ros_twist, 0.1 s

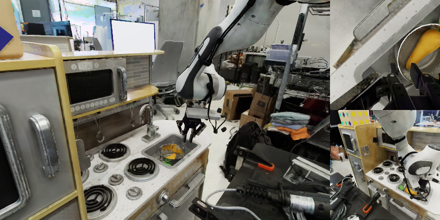R 624 -241 118, 7 9 -99, 64 76 12, 27. Camera 231 397 542, 60 -72 -36, -76 -65 4

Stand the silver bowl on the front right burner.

twist: {linear: {x: 0.006, y: 0.009, z: -0.107}, angular: {x: 0.00, y: 0.00, z: 0.00}}
gripper: {position: 0.027}
